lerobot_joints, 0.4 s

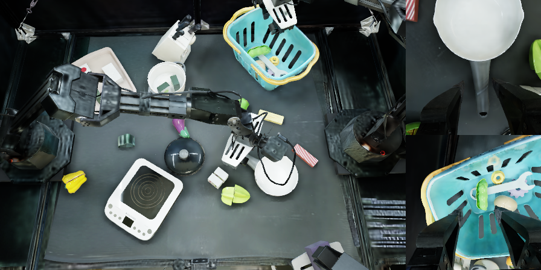R joints -47 9 5 -13 72 121, 324 -209 150, 20 -12 -97, -94 -30 -16, 44. L joints 0 46 -31 -13 59 36, -34 -134 38, -19 -29 -94, -85 53 1, 40. Camera -267 -10 806, 36 0 -93, -2 -100 -1
{"right_j1.pos": -46.5, "right_j2.pos": 9.1, "right_j3.pos": 5.4, "right_j4.pos": -13.0, "right_j5.pos": 71.9, "right_j6.pos": 121.3, "right_grip.pos": 73, "left_j1.pos": 0.1, "left_j2.pos": 46.2, "left_j3.pos": -31.4, "left_j4.pos": -12.6, "left_j5.pos": 58.5, "left_j6.pos": 36.3, "left_grip.pos": 66}

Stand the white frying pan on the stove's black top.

{"right_j1.pos": -46.5, "right_j2.pos": 9.1, "right_j3.pos": 5.4, "right_j4.pos": -13.0, "right_j5.pos": 71.9, "right_j6.pos": 121.3, "right_grip.pos": 73, "left_j1.pos": -0.2, "left_j2.pos": 47.4, "left_j3.pos": -32.2, "left_j4.pos": -12.7, "left_j5.pos": 58.4, "left_j6.pos": 36.5, "left_grip.pos": 66}
